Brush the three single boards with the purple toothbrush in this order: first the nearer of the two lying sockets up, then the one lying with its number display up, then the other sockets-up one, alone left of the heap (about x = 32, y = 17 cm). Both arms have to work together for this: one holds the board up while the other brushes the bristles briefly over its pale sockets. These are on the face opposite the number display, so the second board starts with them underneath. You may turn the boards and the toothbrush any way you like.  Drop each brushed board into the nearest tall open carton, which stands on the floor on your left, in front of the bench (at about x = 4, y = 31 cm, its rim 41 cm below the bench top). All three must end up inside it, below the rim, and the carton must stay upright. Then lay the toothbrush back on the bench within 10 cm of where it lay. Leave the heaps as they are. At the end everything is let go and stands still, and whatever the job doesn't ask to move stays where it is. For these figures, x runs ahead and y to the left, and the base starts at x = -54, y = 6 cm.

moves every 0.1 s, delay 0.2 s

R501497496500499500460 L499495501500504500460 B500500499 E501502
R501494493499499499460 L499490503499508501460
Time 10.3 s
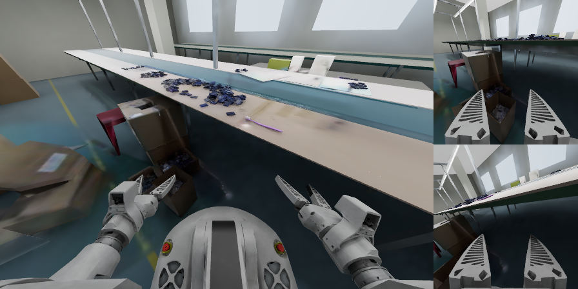C542 R569601317501533594595528489119e532537168 L439608329498538593600502501119e439552167 E500542

R502489489499498499460e523476486 L504481506498514502460
R503486485498497498461e531468483 L508475509498518502483
R500485483497495498469 L514472512499519502491
R501485484497496498492 L519472514499519502500
R503485485498496498500e524461493 L524472515499519502500e448525535
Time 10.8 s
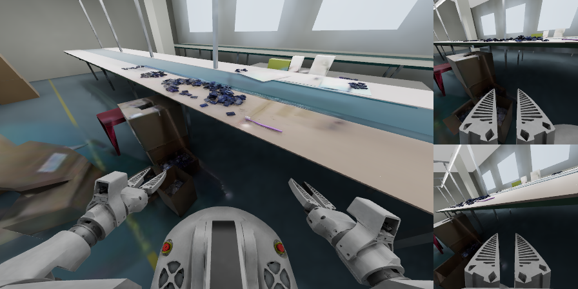C542 R571596313499535594596526491039e539529164 L439600331516541590598504480057e430554170 E500542

R505485486498496498500e529459494 L527472516499519502500e443523544
R500491490498497499500 L520481511499513502500
R500491492498497499500 L519483511499512502500
R503487492498497498500e512469502 L525481512499514502500
R503488492498498498500e512471502 L521482512500512502500
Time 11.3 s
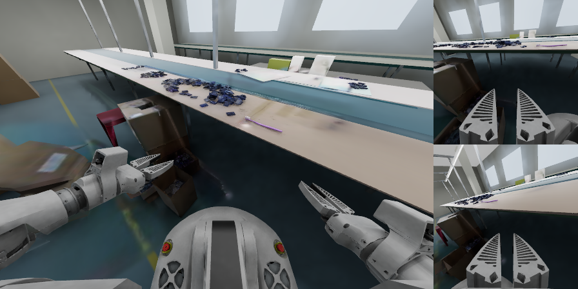C542 R573590307495538592597523496034e547513162 L450589336540544581588506454057e409564186 E500542

R503487492498497499500 L521482512500511502500e463495543
R506484491497496498500 L525482512499512502500e460487548
R507482492497495497500 L526482513499513503500
R508482492497495497500 L526482513499513503500
R509481494497495497500 L526481514499512503500
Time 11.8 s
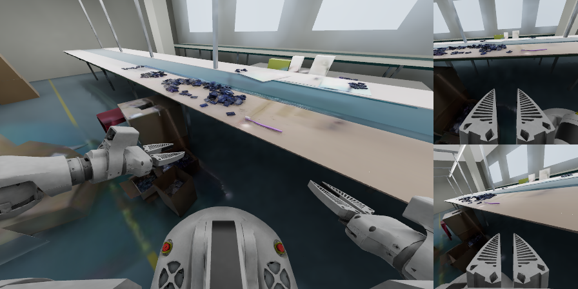C542 R575581303490542590598519502034e550499164 L464580342557547568575506434057e390563211 E500542

R509481496496495497500 L526481514500511503500e473464548
R510482498496495497500 L526481514500511503500e476455542
R511483499496495497500 L528484513500512502500
R511484501496495497500e511497499 L527483514500512502500
R512484502496495497500e517495499 L529481513500511502500
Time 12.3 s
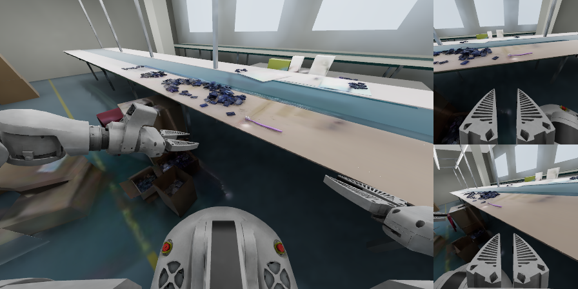C542 R580572301484546587598515510034e551491167 L477573347567550555561505421057e379550233 E500542

R512484505497495497500 L528480514501511502500
R512485507497494497500 L527481515501511502500
R511486508497493497500e533492503 L528481515501511502500
R511488509496494497500e534496503 L527479517502510503500e505476549
R510489510497494498500 L528470520504511503500e507517563
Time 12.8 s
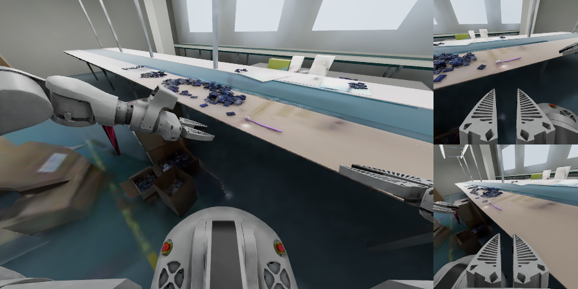C542 R586563304479553582598510519034e561485168 L493569351576553537543502410057e377529253 E500542

R509490510497494498500 L537465520504514502500e513532577
R508493509497495498500 L548463518503517502500e522525585
R507495508497496498500e527505504 L552463516503517501500e528510583
R507495508497496498500e528508503 L549464514503516501500e531496570
R507494510498496498500 L541470512502514500500
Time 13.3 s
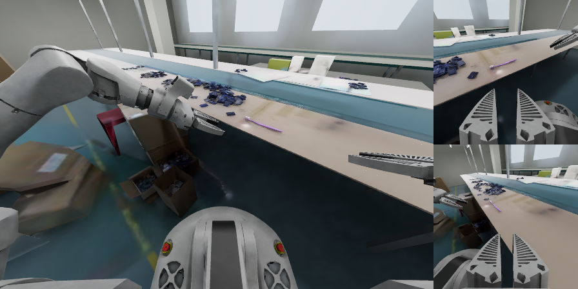C542 R591558309474558577596506528034e576482171 L505565357579556523527502404057e382530277 E500542

R507495510498496499500 L536478511500512500500
R507497510497495499500e530507509 L535481511500512500500
R507498510497495498500e534512509 L536481510500513500500
R506497511498495498500 L536482510500513500500
R507499511498495498500 L536484510501511500500
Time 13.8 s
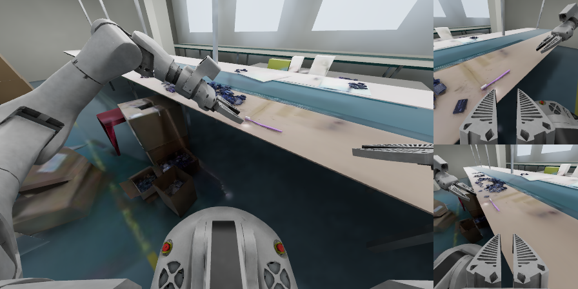C542 R596556313471563572594504534034e590483175 L523557362581558504504501400057e397526302 E500542

R507501510497495497500e530509515 L537485510501508500500
R507503510496495497500e533515516 L537488509500505500500
R506502512497494498500 L537490508
R506504511497494498500 L536493507e528486513
R506507509497494497500e526511519 L535495507e526486511
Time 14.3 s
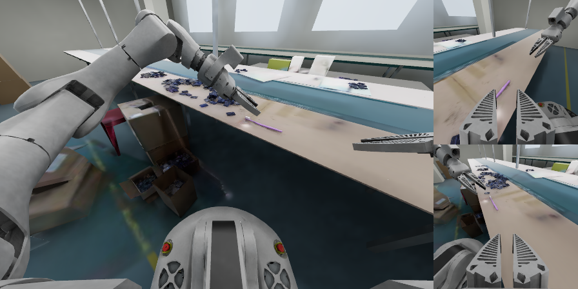C542 R600555319468568566590501543034e605487183 L542551367581559492490500400057e415518316 E500542

R503505505498496498500e522520511 L523494504
R500503506498497499500 L520497502
R501504506498497499500 L520500502
R503506504498497499500e517518511 L521501502
R502505502499497499500e517525508 L516500503
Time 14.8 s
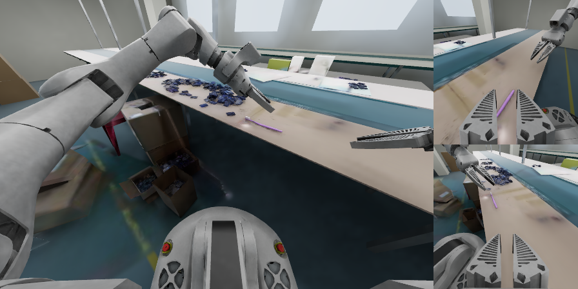C542 R602558322466571561587500549034e613491189 L553551370581559492490500401057e425514320 E500542

R499501504500498499500 L512502502
R500502503 L510503501
R502502502499499499500e511519507 L509504501
R502503501e513525508 L507503501e503495500
R498500502500498500500 L506503500e502495500
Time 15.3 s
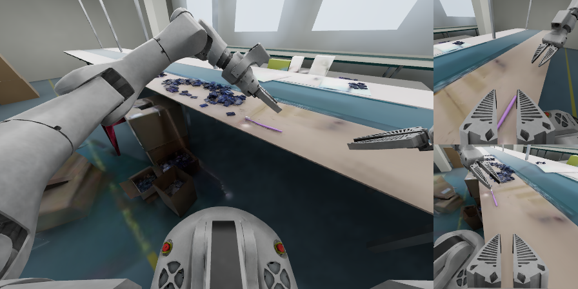C542 R603560323466574558586499551034e619497192 L560551370581559492490500401057e430513321 E500542

R499500502 L505499501
R501501501e508518506 L505500501
R501502500e509523507 L506501500
R499500502500499500500 L505501500
L503501500
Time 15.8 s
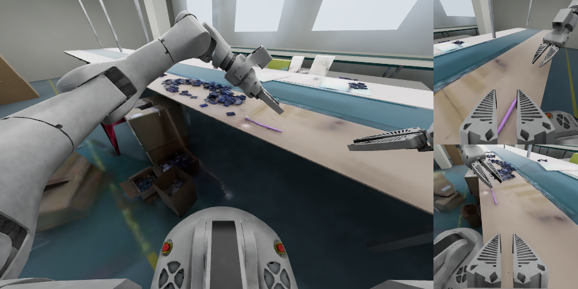C542 R604561324466574557585499553034e623505195 L562553371581559492490501401057e432512322 E500542

hold
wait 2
B503502505
B505504511
B508505516
B510507518
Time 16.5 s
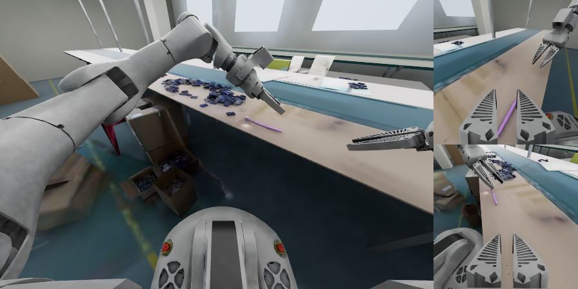C542 R603561324465575557584499554034e624508198 L563553371581559492490501401057e432512322 E500542

B511508520
B512508520
B512509520
B512509520
B512509520
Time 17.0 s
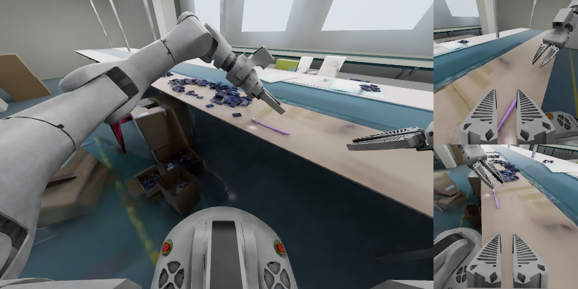C541 R602562324464575556583499556034e625509196 L560554369581559494492501400057e431514317 E500542

B512509520
B512508520
B512508520
B512508520
B512508520
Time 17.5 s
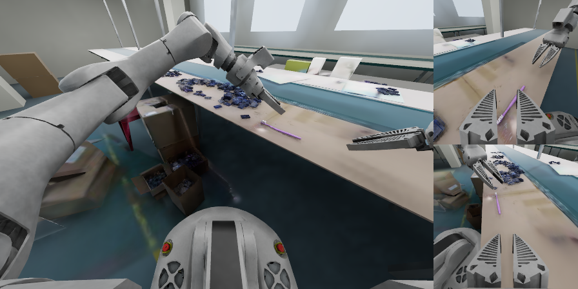C542 R605565322465575557584499554034e627512194 L565557368581559493490501400057e435516318 E500542

B512508519
B512508519
B512509520
B513509520
B513509520
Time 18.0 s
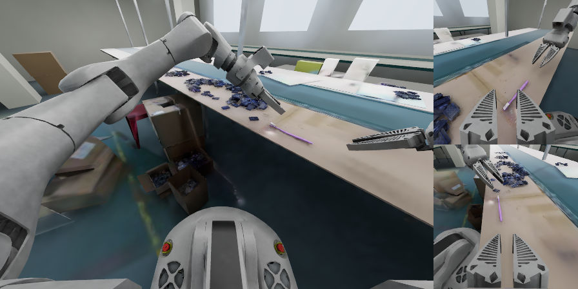C542 R603570320465575556584499554034e624517193 L562562366581559493491501400057e432521316 E500542

B513508520
B512508520
B512508520
B512508520
B512508520
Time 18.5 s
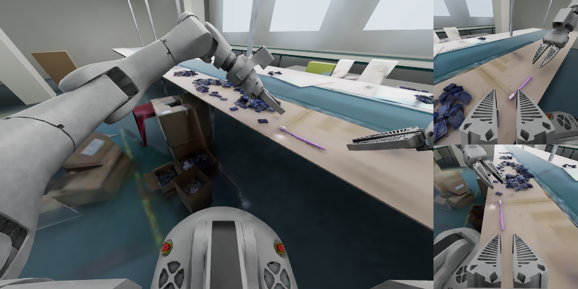C542 R603564321465575557584499554034e624512193 L562556367581559493490501400057e432516317 E500542

B512508519
B512508519
B512509519
B512509520
B513509520
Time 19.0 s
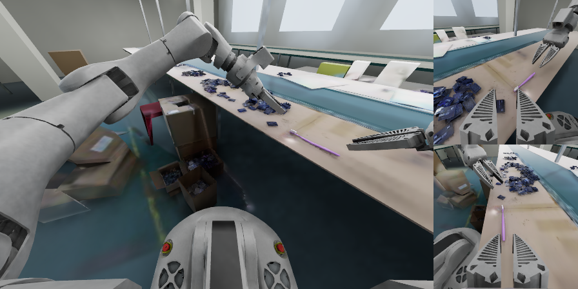C542 R603565325464575556583499555034e626512198 L561557371581559494492501400057e432516319 E500542

B513508520
B510506514
B507504509
B504502504
hold
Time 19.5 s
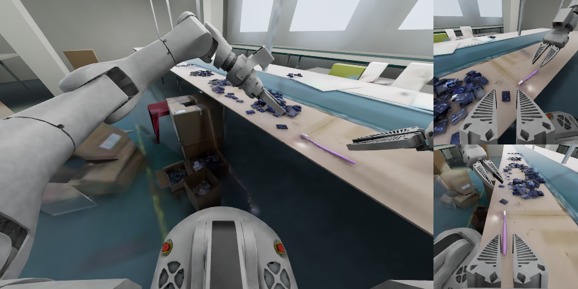C542 R604565321465575557584499554034e626512193 L563557367581559493490501400057e434516317 E500542

hold
hold
R499501500 L501502499
L501504499
L501503499
R499502500e504514503 L501503499500499500500
